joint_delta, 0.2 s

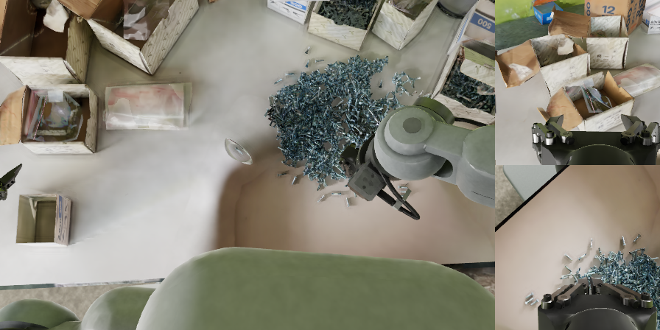R joints 44 28 -98 129 -6 -11 -64, 307 -186 92, 4 5 -100, 54 84 7, 7. L joints 98 -67 -90 -115 -5 29 72, 288 464 145, 75 -28 -61, -37 -93 -3, 89. Camera 107 -3 1021, 22 2 -98, 7 -100 0

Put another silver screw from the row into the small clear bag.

R503434492491525481500498
